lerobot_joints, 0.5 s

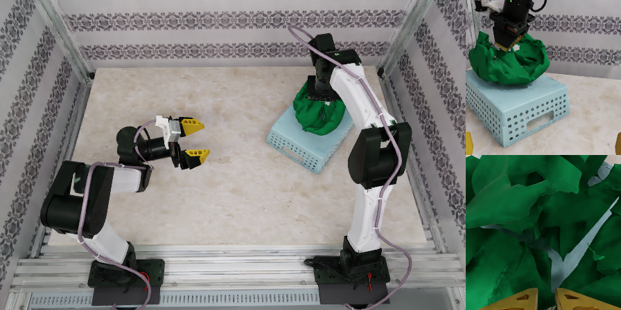R joints 10 118 114 -66 16 17, 472 -267 176, 37 -22 -90, -20 -97 15, 9. L joints -11 94 30 72 68 -9, 302 91 213, 20 -98 4, -98 -20 2, 77. Camera -165 11 944, 50 0 -87, -1 -100 -1
{"right_j1.pos": 10.5, "right_j2.pos": 117.9, "right_j3.pos": 113.9, "right_j4.pos": -65.8, "right_j5.pos": 16.1, "right_j6.pos": 17.3, "right_grip.pos": 9, "left_j1.pos": -11.0, "left_j2.pos": 93.9, "left_j3.pos": 30.5, "left_j4.pos": 72.4, "left_j5.pos": 67.9, "left_j6.pos": -9.3, "left_grip.pos": 83}

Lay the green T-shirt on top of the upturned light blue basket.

{"right_j1.pos": 12.1, "right_j2.pos": 116.6, "right_j3.pos": 112.3, "right_j4.pos": -66.5, "right_j5.pos": 15.9, "right_j6.pos": 18.8, "right_grip.pos": 65, "left_j1.pos": -11.0, "left_j2.pos": 93.9, "left_j3.pos": 30.5, "left_j4.pos": 72.4, "left_j5.pos": 67.9, "left_j6.pos": -9.3, "left_grip.pos": 84}
